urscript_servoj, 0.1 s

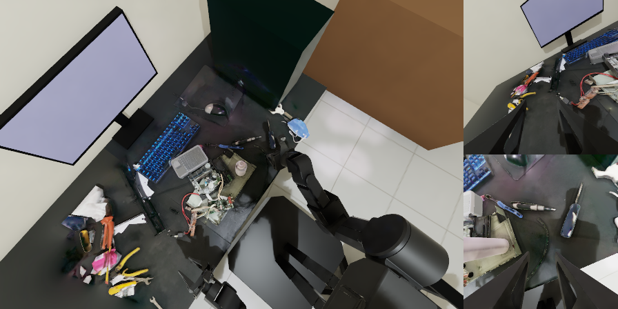R joints -1 4 -12 -117 -10 -18 84, 369 -303 92, 56 -5 -83, -40 -89 -22, 42. L joints -6 -37 -34 124 -15 36 -43, 369 239 177, 98 10 -17, 1 -88 -48, 50. Camera 381 -26 961, 15 -19 -97, -78 -63 0
servoj([-0.0178, 0.0765, -0.2150, -2.0423, -0.1667, -0.3172, 1.4738]) # right
rq_move(148) # right
servoj([-0.1086, -0.6470, -0.5860, 2.1634, -0.2614, 0.6208, -0.7462]) # left
rq_move(129) # left

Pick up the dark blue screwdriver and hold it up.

servoj([-0.1305, 0.2911, -0.0846, -1.8978, -0.2523, -0.6049, 1.5615]) # right
rq_move(146) # right
servoj([-0.1133, -0.5097, -0.6775, 2.0671, -0.4726, 0.6526, -0.6105]) # left
rq_move(127) # left
